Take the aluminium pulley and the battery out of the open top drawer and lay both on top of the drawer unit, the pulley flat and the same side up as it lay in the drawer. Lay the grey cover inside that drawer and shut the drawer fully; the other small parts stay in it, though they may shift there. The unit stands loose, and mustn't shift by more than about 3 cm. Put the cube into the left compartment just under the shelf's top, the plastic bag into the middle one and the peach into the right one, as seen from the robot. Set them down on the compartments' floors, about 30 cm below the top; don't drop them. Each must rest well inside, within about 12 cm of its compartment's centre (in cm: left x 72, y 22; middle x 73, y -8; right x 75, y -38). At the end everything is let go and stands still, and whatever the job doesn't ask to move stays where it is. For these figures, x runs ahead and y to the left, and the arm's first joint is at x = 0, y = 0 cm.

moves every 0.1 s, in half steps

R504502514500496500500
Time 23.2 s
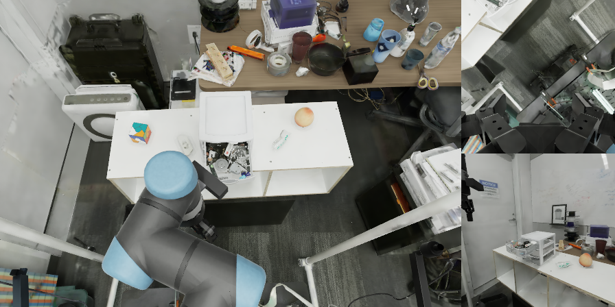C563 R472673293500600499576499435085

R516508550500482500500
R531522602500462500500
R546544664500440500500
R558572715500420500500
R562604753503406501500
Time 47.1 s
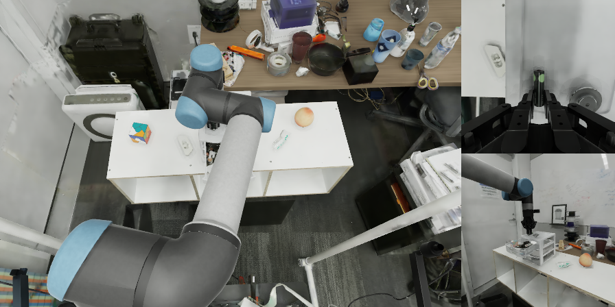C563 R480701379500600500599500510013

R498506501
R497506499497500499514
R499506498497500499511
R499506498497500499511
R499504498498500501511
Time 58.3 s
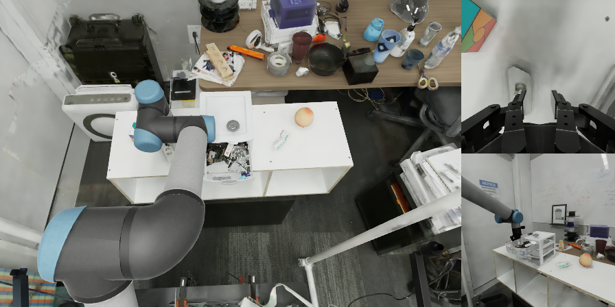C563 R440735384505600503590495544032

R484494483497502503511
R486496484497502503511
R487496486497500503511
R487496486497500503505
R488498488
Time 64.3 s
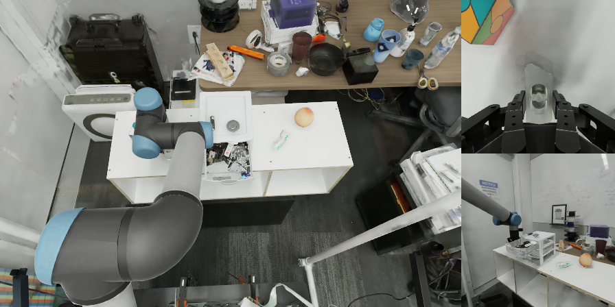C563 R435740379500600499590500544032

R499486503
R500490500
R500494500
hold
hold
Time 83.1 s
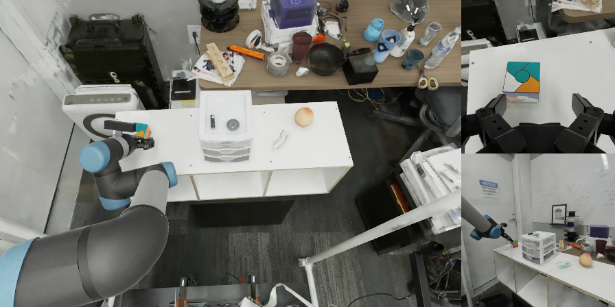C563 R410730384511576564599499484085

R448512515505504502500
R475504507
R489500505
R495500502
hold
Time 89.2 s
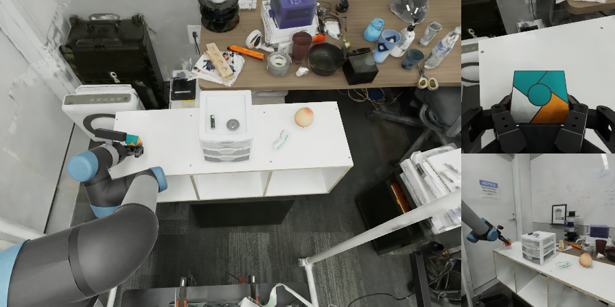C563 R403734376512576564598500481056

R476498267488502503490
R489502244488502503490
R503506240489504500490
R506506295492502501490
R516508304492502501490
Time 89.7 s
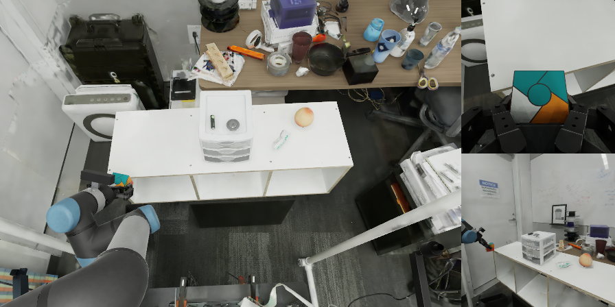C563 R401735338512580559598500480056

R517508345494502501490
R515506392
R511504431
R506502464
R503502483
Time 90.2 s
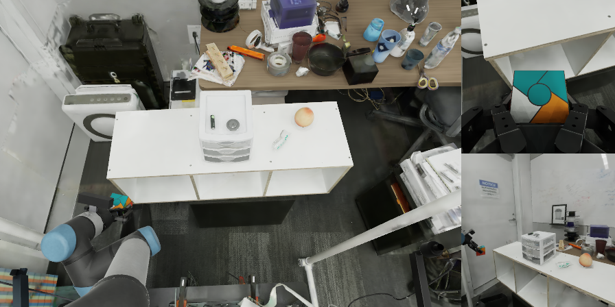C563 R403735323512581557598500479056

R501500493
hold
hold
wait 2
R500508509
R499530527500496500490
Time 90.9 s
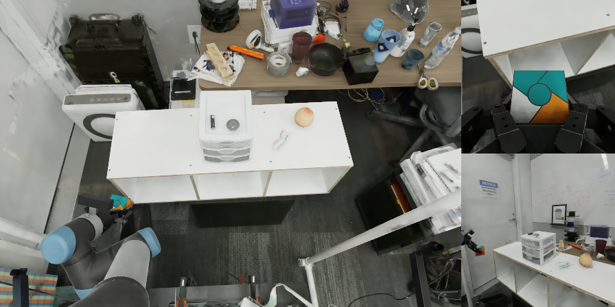C563 R403736322512581557598500479056

R501562555500492500490
R505604583501488502490
R512646609501484502490
R525686623503480501490
R541718624504478500490
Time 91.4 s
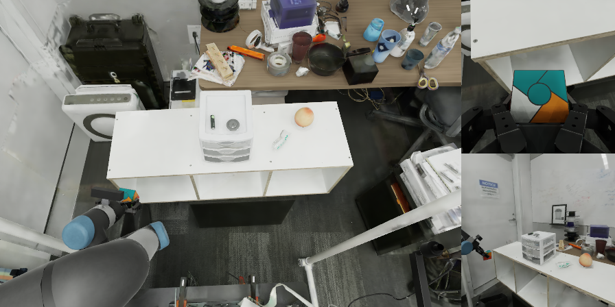C563 R404751334508581558599501485056

R537678595503482501490
R548690581504482500490
R558698566506480499490
R567708551508480499490
R571704536508480499490
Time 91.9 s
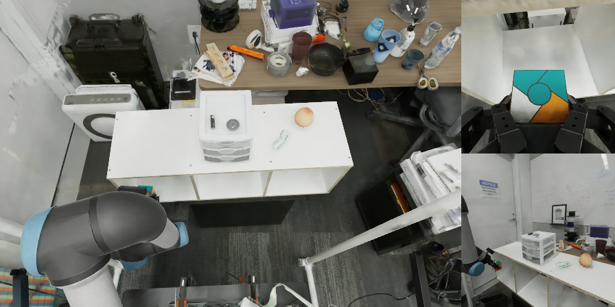C563 R411781347502579561600501495056

R567680518507482497490
R553640506505486498490
R538594501504490498490
R523558498502494499490
R513532499
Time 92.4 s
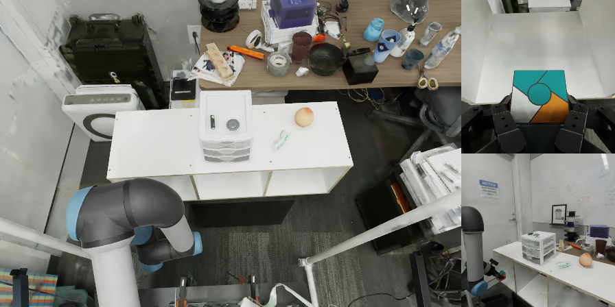C563 R418799349499577563600500502056

R506518499
R504510498
R502506499
R502504499
hold
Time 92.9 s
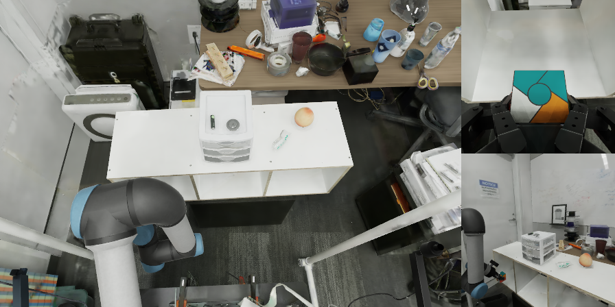C563 R419801349498577563600500503056

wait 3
R498502510
R498508521
R498514529502500499490
R499518536
R500522539
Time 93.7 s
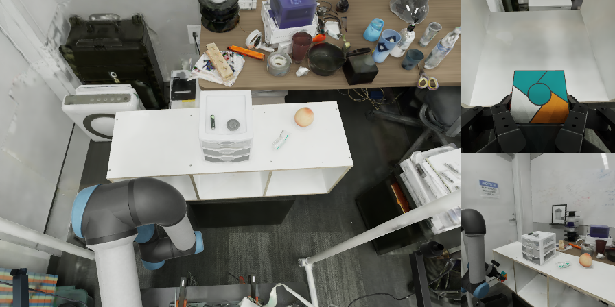C563 R419803352498577564600500503056

R501522541502498499490
R501524541
R500524544
R499524542503498501490
R499524542
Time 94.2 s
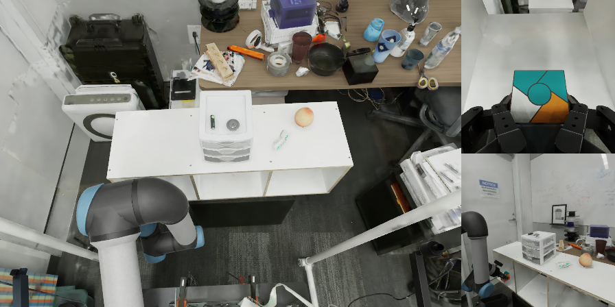C563 R419806358498576564600500504056

R499524542
R501524541502498499490
R502524543
R502524543
R500524544502498499490
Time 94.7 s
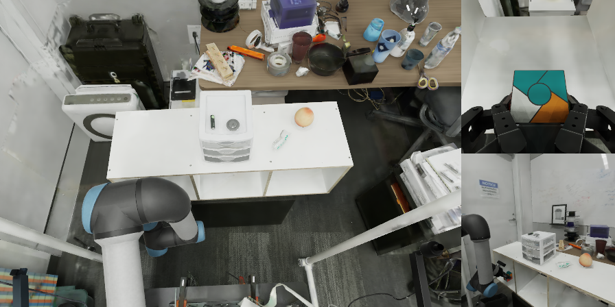C563 R419809365497576565600500504056

R500524544
R499524542
R499524542503498501490
R501524541
R501526541
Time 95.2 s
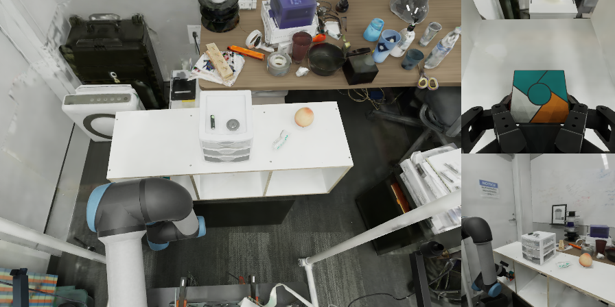C563 R419812371497575566600500505056

R500528539
R500530539500498500490
R500528533
R500528529
R498524521
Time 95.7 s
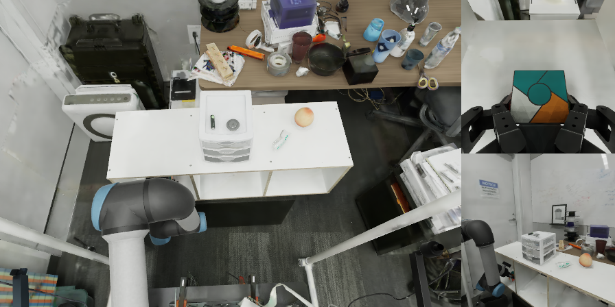C563 R419816377496575567600500506056

R500520515
R500514509
R500510504
R501506502500500500518
R500506500500500500518
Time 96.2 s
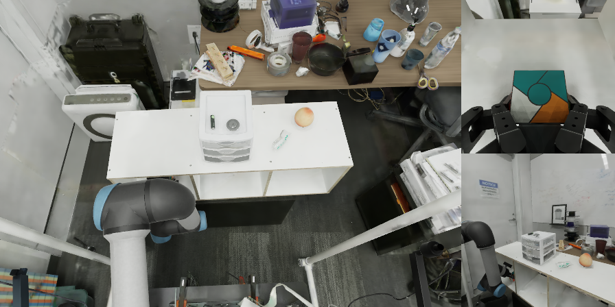C563 R419818378496575567600500506056

R499504498500500500518
R499502498500500500518
R501494488498500501518
R502488479497500499505
R502482471496500500500
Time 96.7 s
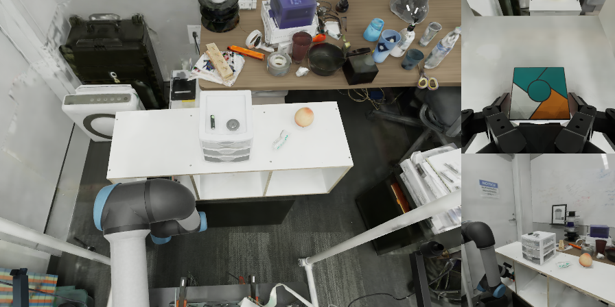C563 R419819377496575566600500506074

R502474466496500500500
R501470462494500501500
R501468462494500501500
R500466461493500499500
R500466461493500499500
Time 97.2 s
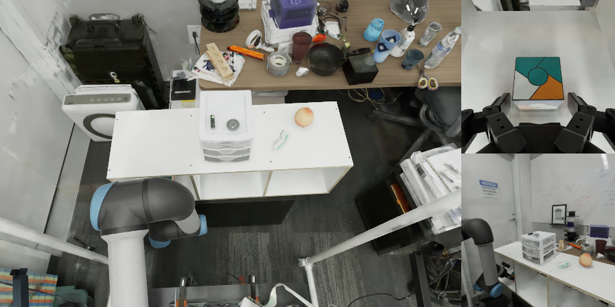C563 R419816371496578563600500506074

R502468460493498499500
R503468459493498499500
R505470458493496499500
R505470458493494499500
R508470459493492499500
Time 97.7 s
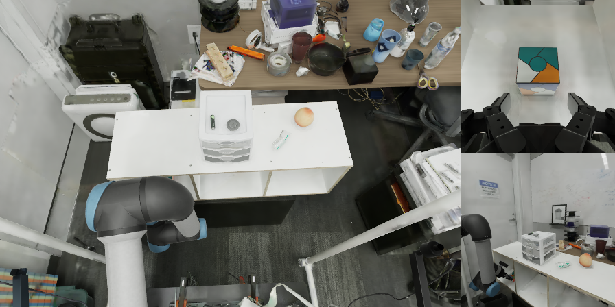C563 R420812365496580560600499508074

R510472460493490499500
R512472459493490499500
R514472458494488501500
R514472458494488501495
R514472458494488501495
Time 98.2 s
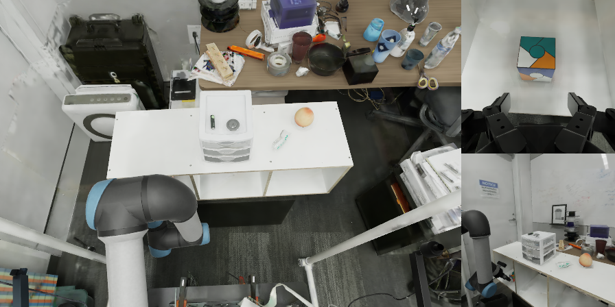C563 R422809358493583556599500513074

R513472461493488499494
R513472461493490499490
R513472461493490499500
R513472461493490499500
R510478469496492500500
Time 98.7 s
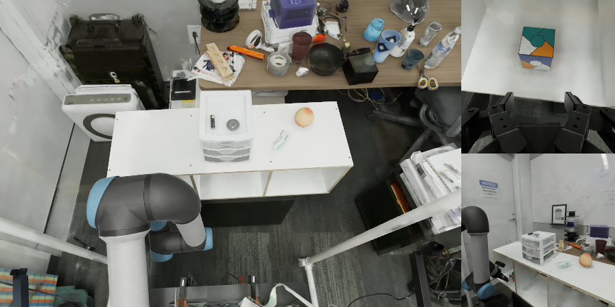C563 R424806352490585552598500519065

R511478471496492500500
R510478474496492500500
R509480476497492499500
R508476474496492500500
R508472470495492498500
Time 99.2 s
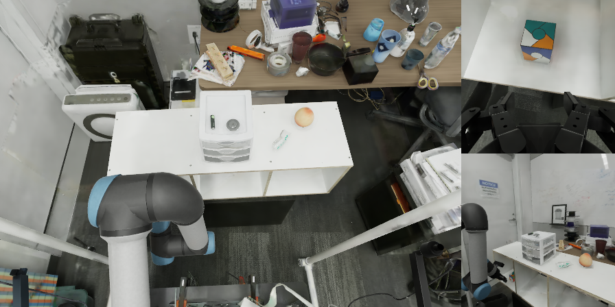C563 R425804348488586550597500523064

R509468467495494498500
R509464467495494498500
R509462467495494498494
R509460467495494498494
R506468475496496500494
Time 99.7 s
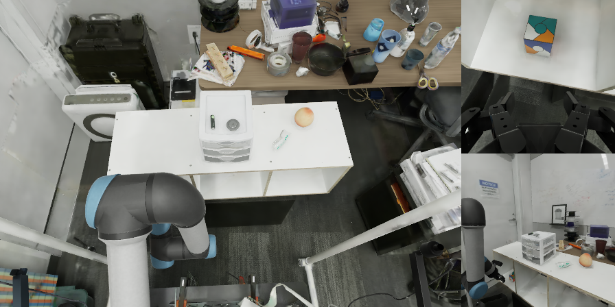C563 R427800343488588546597500526063

R503476483
R502484490
R500488496
R499490498
R500492500
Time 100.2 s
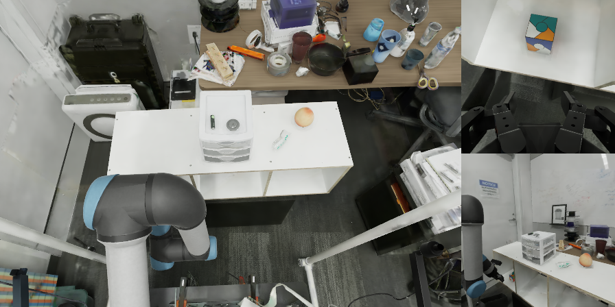C563 R427798341487588545596500527058

R500494500
hold
hold
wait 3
R511498506
R541482519501506502500
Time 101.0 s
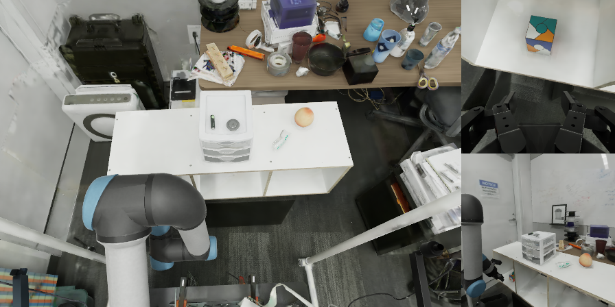C563 R428797341487588545596500527058

R588460535500512504500
R644432551499522507500
R704404557500530509500
R757380553501538513500
R713402538500530511500
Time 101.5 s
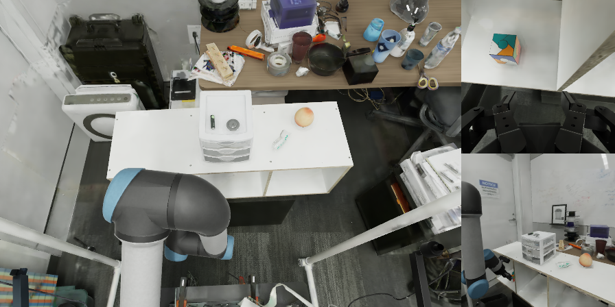C563 R450786348489588547599504515058

R742388520503534512500
R763378499504538514500
R713402491504532509500
R737390471505536511500
R749384449508540512500
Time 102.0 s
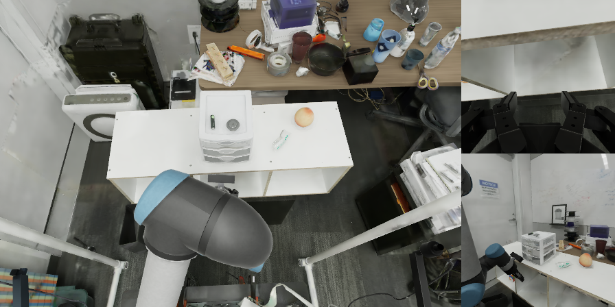C563 R486770349493586550600510498058

R696408453506532508500
R706400435509534509500
R697402421510534508500
R690404411510534508500
R669414412510530507500
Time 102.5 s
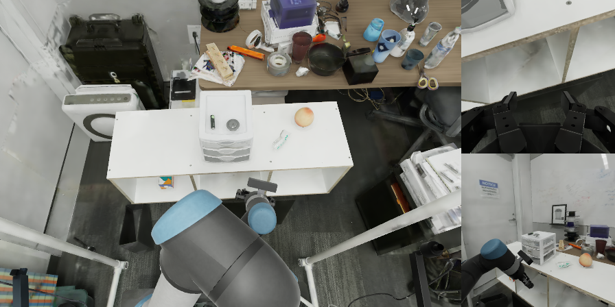C563 R517755340498584555597515480058

R627434427509524505500
R582456449505516502500
R547474468503510501500
R523486483
R509494491
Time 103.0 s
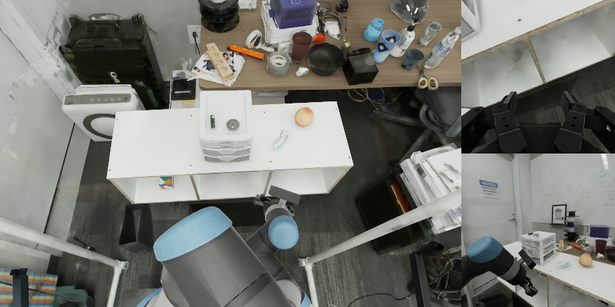C563 R530748332502582557595517472058

R505498496
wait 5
R502498510
R513492534502508499500
R525480570504516498500
R538468612505526498500
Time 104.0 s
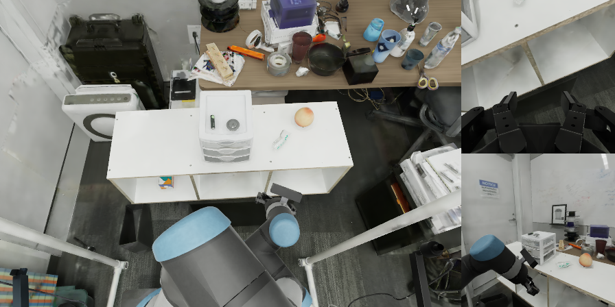C563 R531747335504582557594517470058

R541452653510536498500
R538438685516542497500
R526428703522544499500
R513422703524544500500
R500426684525538502500
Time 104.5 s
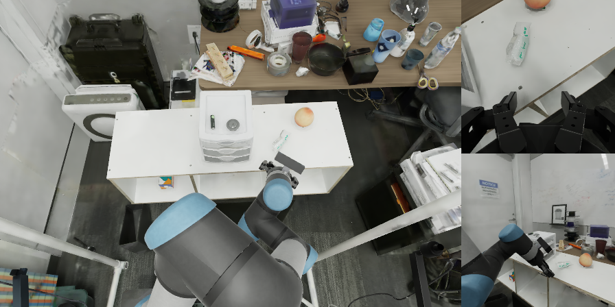C563 R537738361517577561586519452058

R493440644521530503500
R492458598516520501500
R493476558510512502500
R494488531505506502500
R497496517
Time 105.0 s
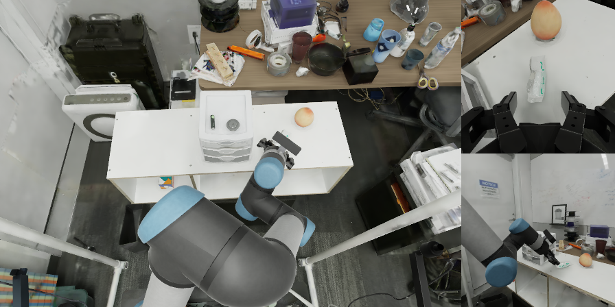C563 R536731375523573565580524445058

R498500510
R498502505
R499504503
hold
hold
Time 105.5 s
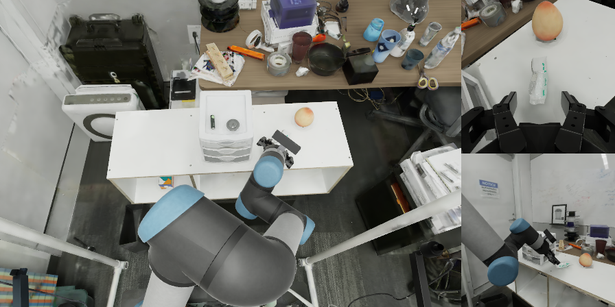C563 R536731376523572565580524445058

hold
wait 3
R507502510499504498500
R511504519499508498500
R515508528499510498500
R516512535500512500500
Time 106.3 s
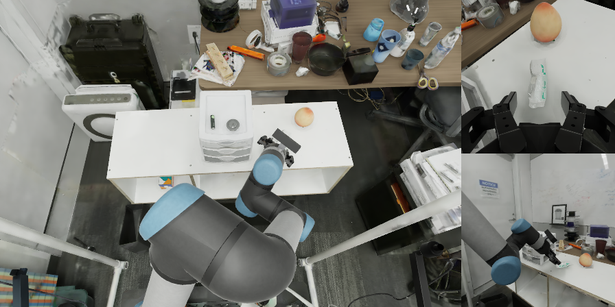C563 R537732378525572564579524443058

R517520536500510500500
R516526535500506500500
R514530535
R513532534
R513534534
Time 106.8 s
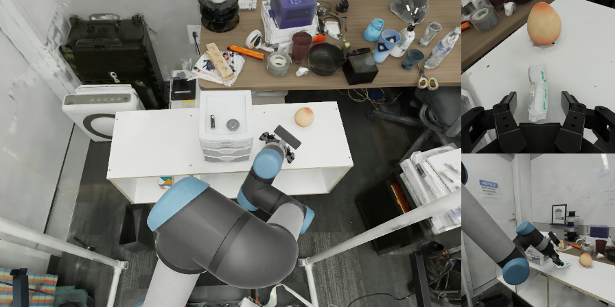C563 R539736383527572564577524441058

R512534532
R512534532
R512534532
R511532530
R510528526
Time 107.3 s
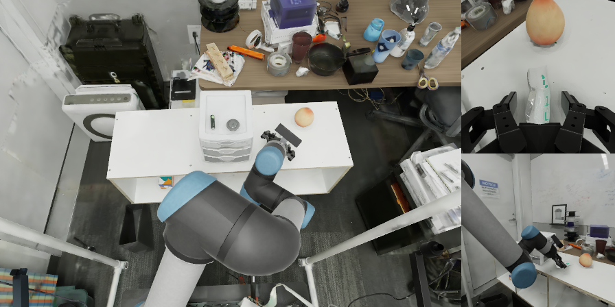C563 R541741388527572564577524441058

R507522521
R507518516
R505512511
R503508507
R502504504500500500460
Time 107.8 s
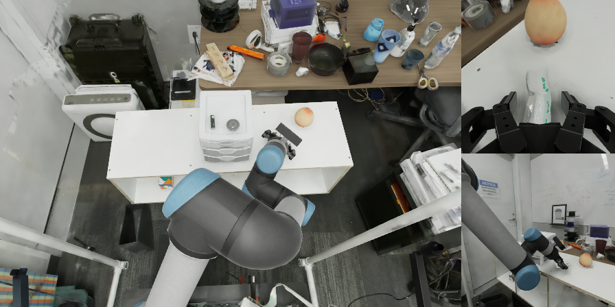C563 R542743390527572564577524441058

R501500502500500500460
R501498502500500500460
hold
R500498500500500500460
R500500500501500502466
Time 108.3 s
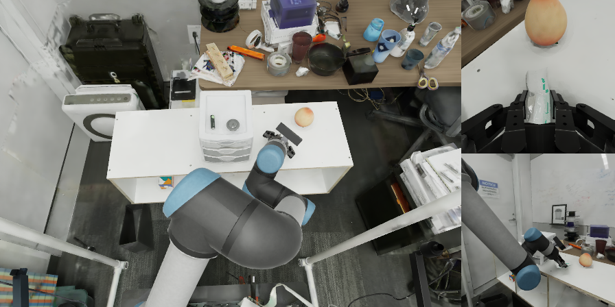C563 R542743390527572564577524441028

R499500498501500502472
R499500498500500500472
R506494493500500500472
R513488485
R520480480505502496490
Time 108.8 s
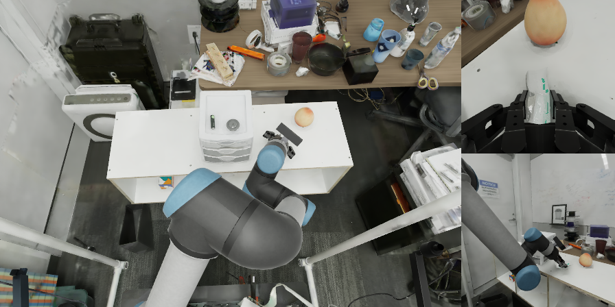C563 R542743390527572564577524441028

R524474476508504494490
R528468474515504489490
R529462476518506485490
R529460476521506484490
R529458476522508481490
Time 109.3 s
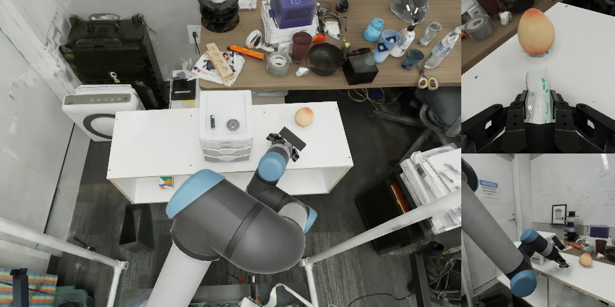C563 R546739386532566568577524441028

R522466481518506485490
R516476486513504490490
R509488491508502494490
R506496495
R503500497
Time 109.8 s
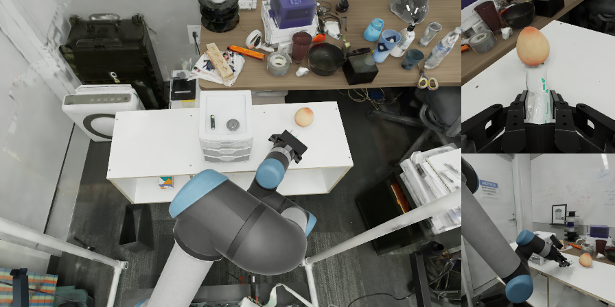C563 R548735385536560571577524441028

hold
hold
hold
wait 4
R498500486496498500490
R487498447485492500490
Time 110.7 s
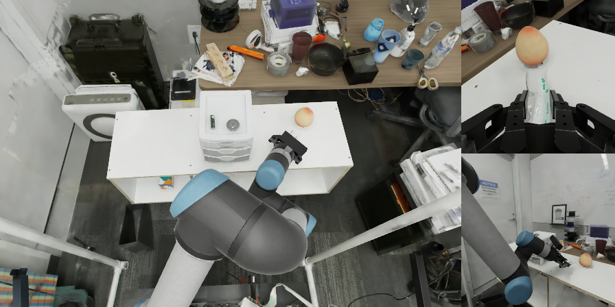C563 R548736384536560571577524441028

R470498391470484502490
R444498328458472504490
R412504272449464508490
R421504307459468507490
R394510287458464510490
